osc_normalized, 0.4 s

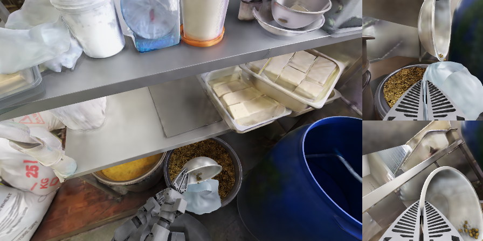R 477 -111 -102, 94 -35 -5, -31 -75 -58, 4. L 428 -31 -317, 70 -68 -23, -70 -72 -1, 6. Camera 196 -115 762, 56 4 -82, 4 -100 -2

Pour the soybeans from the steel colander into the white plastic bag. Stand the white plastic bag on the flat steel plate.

[-0.152, -0.044, 0.002, 0.054, -0.195, -0.003, 1.00, 0.000, 0.000, 0.000, 0.000, 0.000, 0.000, 1.00]
